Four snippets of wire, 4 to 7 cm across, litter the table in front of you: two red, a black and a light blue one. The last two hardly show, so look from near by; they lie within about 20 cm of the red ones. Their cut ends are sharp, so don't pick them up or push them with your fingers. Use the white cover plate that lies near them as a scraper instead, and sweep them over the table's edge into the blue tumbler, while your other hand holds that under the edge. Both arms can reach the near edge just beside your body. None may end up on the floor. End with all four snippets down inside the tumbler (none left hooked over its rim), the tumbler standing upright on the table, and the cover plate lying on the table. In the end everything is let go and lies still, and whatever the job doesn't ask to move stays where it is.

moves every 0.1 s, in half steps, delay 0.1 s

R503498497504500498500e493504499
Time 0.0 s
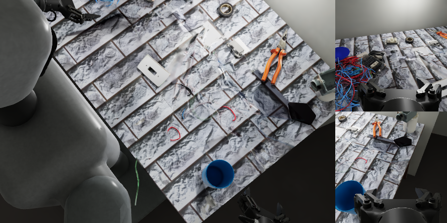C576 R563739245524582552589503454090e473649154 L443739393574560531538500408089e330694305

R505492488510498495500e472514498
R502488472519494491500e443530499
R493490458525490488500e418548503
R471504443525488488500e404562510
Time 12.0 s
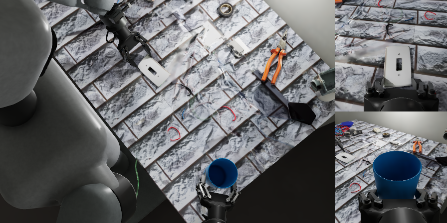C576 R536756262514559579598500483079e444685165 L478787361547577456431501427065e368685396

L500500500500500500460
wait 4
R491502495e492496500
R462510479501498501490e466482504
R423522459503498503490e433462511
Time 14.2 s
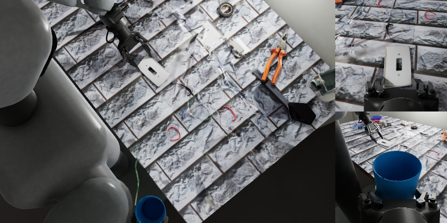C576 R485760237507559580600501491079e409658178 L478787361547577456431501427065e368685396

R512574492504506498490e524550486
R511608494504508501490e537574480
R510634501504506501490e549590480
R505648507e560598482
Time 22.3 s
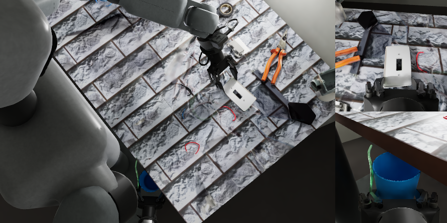C576 R482820260502559581600501498079e431699179 L554782337543578455428500431065e441696387

hold
L498510496503498500490
L496520496
L490528491500498503490
L488530492500496503490
L481518482
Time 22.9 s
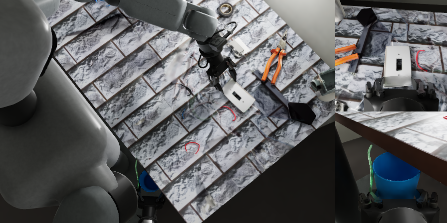C576 R482820260502559581600501498079e431699179 L554786337544579457429501429065e440698387

L469510472
L459502456
L451502450e474502514
L447502443499502501490e476498514
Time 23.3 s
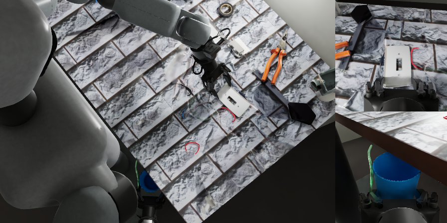C576 R482820260502559581600501498079e431699179 L549787331545579458430501429065e437699387

L445502444501506501490
L448500447501506501490
L445502444499508501490
L446502447499510501490
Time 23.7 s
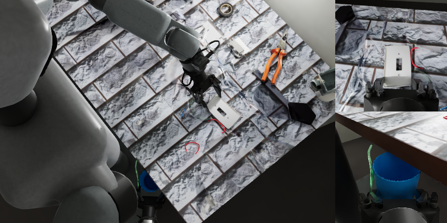C576 R482820260502559581600501498079e431699179 L538787319543579456427501431065e432699389

L446502450501510501490e493490510
L447502448501514501490e502482513
L446500450501518501490
L446500455500514500490
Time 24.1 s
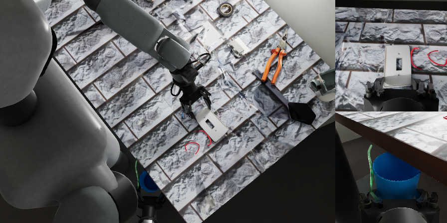C576 R482820260502559581600501498079e431699179 L528787310538580453421501438065e431698391

L443500456500510500490
L440502456e488496508
L439502454e490494507
L439502457
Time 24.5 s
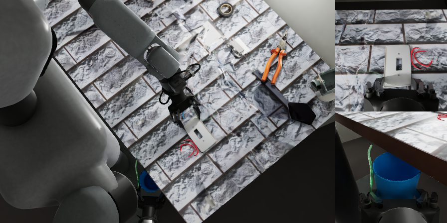C576 R482820260502559581600501498079e431699179 L517787301536579451419501441065e428698392

L442500460
L459502471
L465500473501498501490e504492504
L468502479e509488505
